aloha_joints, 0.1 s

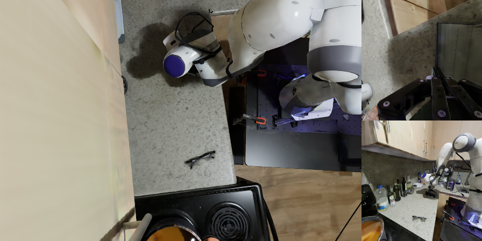R joints 16 21 -26 -134 -45 139 38, 453 -189 74, -17 -57 -80, 11 80 -59, 2. Camera 474 272 1036, 1 -15 -99, -100 -5 0
[0.278, 0.375, -0.451, -2.336, -0.780, 2.428, 0.658, 0.03]

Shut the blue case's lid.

[0.392, 0.401, -0.457, -2.303, -0.846, 2.289, 0.802, 0.00]
